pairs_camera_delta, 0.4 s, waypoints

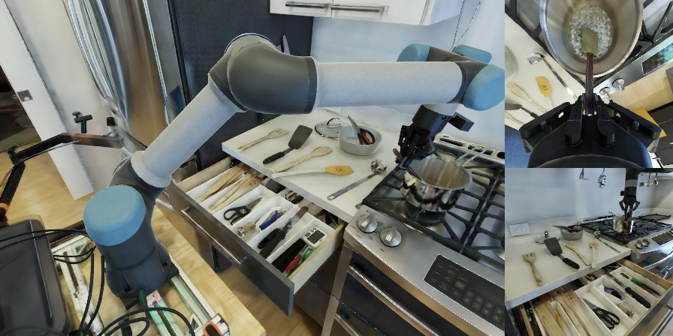R 430 -23 774, -23 80 55, 8 58 -81, 17. Camera 632, -3 -82 -58

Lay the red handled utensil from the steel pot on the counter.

position x=-15 y=-46 z=-33 rotation rx=+1.8 ry=+14.5 rz=-20.5 grip=-17
